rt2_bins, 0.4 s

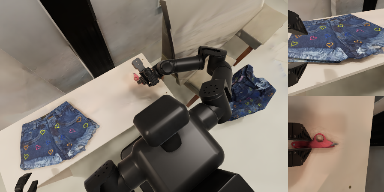R 408 -166 29, 38 3 -92, 7 -100 -1, 16. L 268 630 119, 65 -33 -69, -62 29 -73, 60. Camera 36 84 1038, 25 -19 -95, -60 -80 0

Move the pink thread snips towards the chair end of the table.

0 128 127 124 127 127 126 161 128 128 128 128 128 128 113
